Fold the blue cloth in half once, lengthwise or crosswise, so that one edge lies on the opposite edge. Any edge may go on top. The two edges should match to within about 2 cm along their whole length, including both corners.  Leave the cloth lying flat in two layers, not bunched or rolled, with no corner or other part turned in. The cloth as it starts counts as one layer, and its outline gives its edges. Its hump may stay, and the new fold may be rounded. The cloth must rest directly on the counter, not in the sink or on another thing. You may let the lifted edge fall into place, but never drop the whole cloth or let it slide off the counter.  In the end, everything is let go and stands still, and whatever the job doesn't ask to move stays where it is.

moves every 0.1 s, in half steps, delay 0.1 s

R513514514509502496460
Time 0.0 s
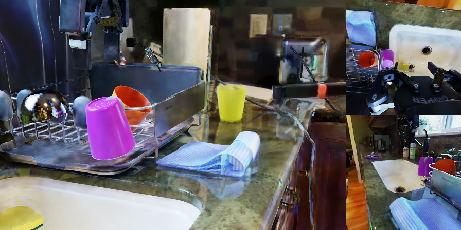C514 R474526398496600504473502404088e579420348

R524530527518504492460
R540548543529506489460
R549560552536508488460
R548556549534508489463
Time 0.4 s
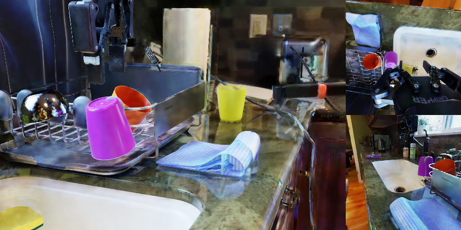C514 R479531403502599514472514405055e578420348

R550556550536508488473
R550556555538508489483
R545550550535506490493
R545554550535508490500
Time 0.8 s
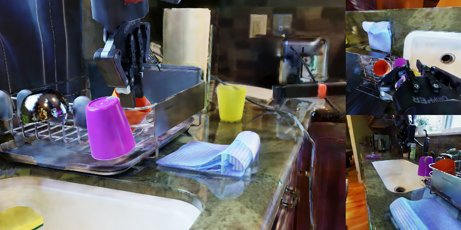C514 R486539410510595531471533410028e575420348

R548556554535508490500
R542552548533506491500
R544556549533506491500
R544558552535506490500
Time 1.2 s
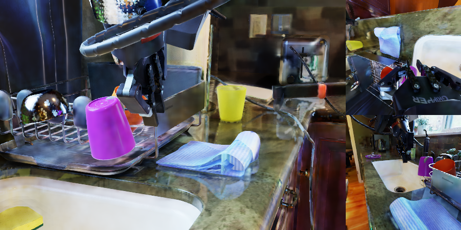C514 R494547417518587546472550418028e570420349

R537552548533506491500
R534552546530506491500
R530546544527508492500
R529540543525508491500
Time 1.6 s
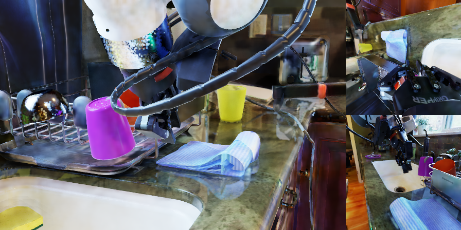C514 R500555423523578559473563427028e563421353

R523532540523506492500
R516522536522504494500
R509516533518504496500
R506512531515504497500
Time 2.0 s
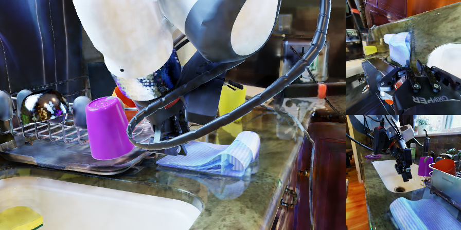C514 R504560427527571565474570434028e557422358

R503508527514504496500
R503508527514504496500
R503508527514502496500
R504508525514502496500
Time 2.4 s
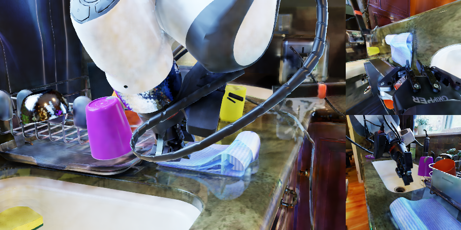C514 R505562429529568568475574437028e554423360

R502506522510502499500
R499502518507502499500
R497498514507502499500
R498494515507502499500
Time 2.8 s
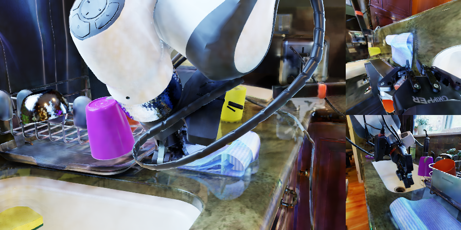C514 R505563430530566569475575439028e552424362

R498494512506500501500
R499494511
R500496509
R501498507
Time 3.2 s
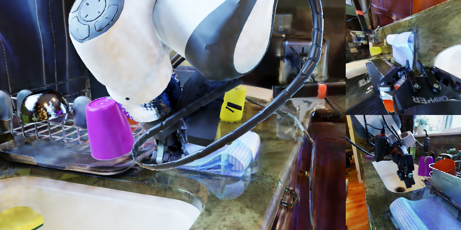C514 R505562432530565570475576440028e551424362

hold
hold
hold
hold
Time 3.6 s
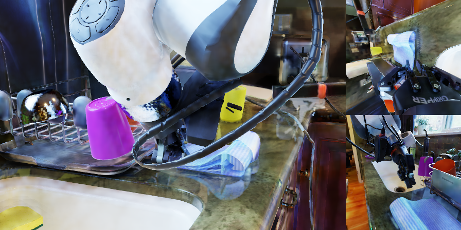C514 R505562432530564570475576441028e551424363

hold
R508510511
R514522524
R520534534
R523542540
R519542536
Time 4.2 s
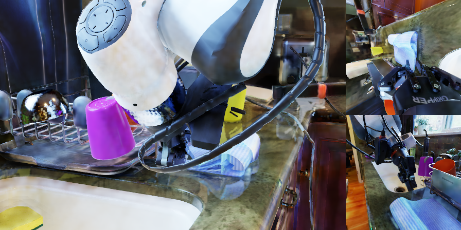C514 R508565436530563572476578442028e549425365

R511540529
R505532519495500502500
R500526512494500503500
R499518506494500503500
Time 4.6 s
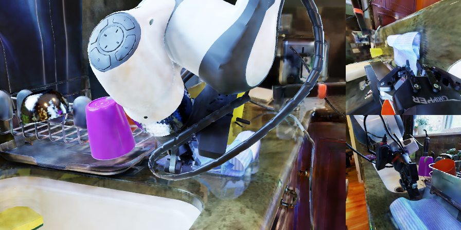C514 R510569440531562572476578443028e547427369

R498512504495500504500
R497510501495500504472
R498508499495500504472
R498508499494500503474
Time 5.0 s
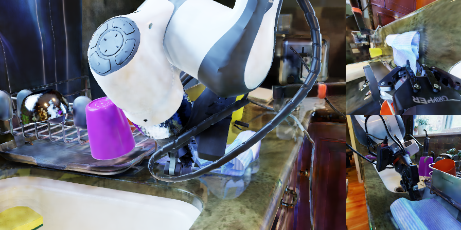C514 R510569441531562572476578443016e546427370

R499508497494500503485
R501506498496500503491
R501502498497498501491
R499500497498498499491
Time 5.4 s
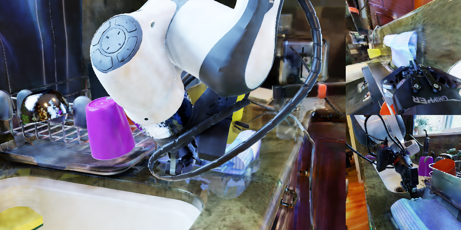C514 R510570441531564570474577441009e546427370

hold
hold
hold
hold
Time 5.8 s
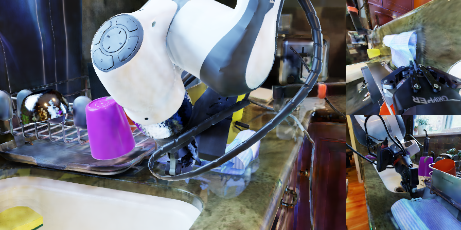C514 R509571441530564570474577441009e546427370

R501492494489500503491
R501486489479500509491
R501476478465502517491
R504462468456502521491
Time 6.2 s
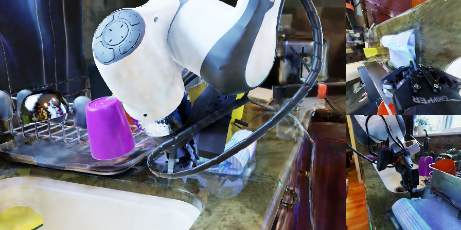C514 R508572439527571565473570434009e549426369

R507452458452502524491
R508448452452502524491
R509448446452502524491
R509452443451500526491
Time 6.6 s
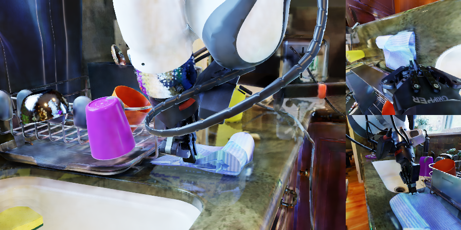C514 R507567434519588544465547419009e558423364

R508456445453500527491
R511460447453500527491
R511462451453500527491
R509466455451498526491
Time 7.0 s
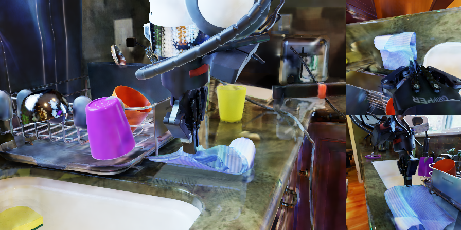C514 R507561428506598520460521411009e567420358

R510468465450498525491
R514472471448498524491
R509474480452498521491
R505474487455498519491
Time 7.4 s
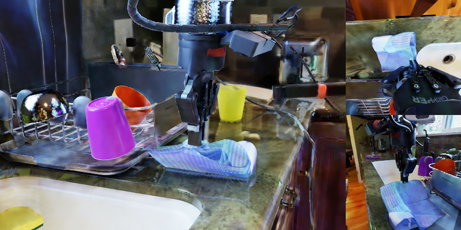C514 R509558426493600497459494409009e573420357

R498480487468498512491
R492488486478498506492
R488496484486498504492
R489500483488500500491
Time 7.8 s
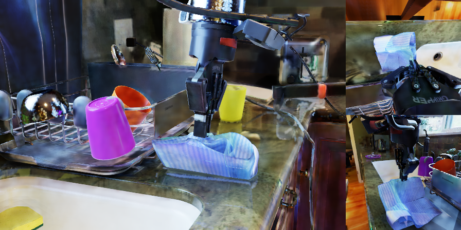C514 R510555426488598487460483410009e574420358

R490500485490500501492
R492500486491500500492
R493500492493500501492
R496500495
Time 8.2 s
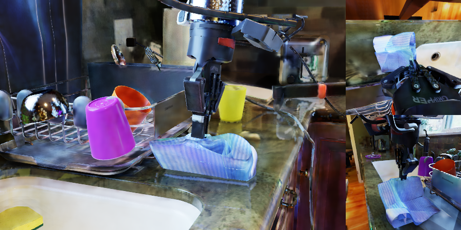C514 R509555425488598484460480410009e573420358

hold
hold
hold
hold
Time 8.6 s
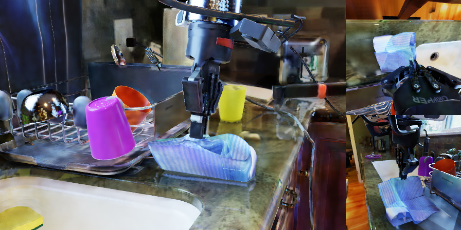C514 R509555425488598483460479411009e572420359

R505496507491500504492
R508492514484500507492
R515490531472500514492
R520490546464500516492
R524496556460500519492
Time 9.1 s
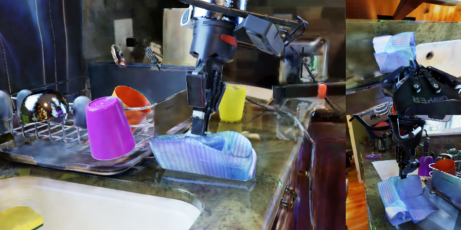C514 R510553426481594470462465414009e570421363

R526502565458500518492
R528512566455500519492
R527520567454498518492
R527528567455498516492
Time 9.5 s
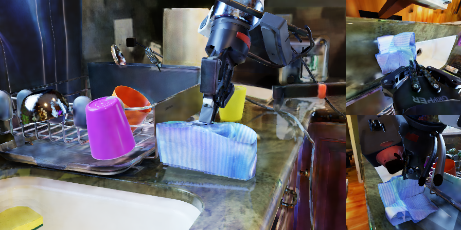C514 R513551433469581450468442425009e560425374

R527534567455498516492
R525540562455498516492
R524542556458498513492
R520538547466498511492
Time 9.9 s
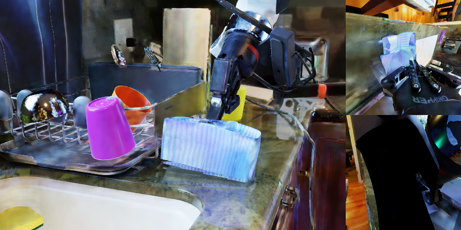C514 R517553440461564434476424440009e550436391

R515536538470498509492
R511528529474498506492
R509522525477498505492
R510520524479498505492
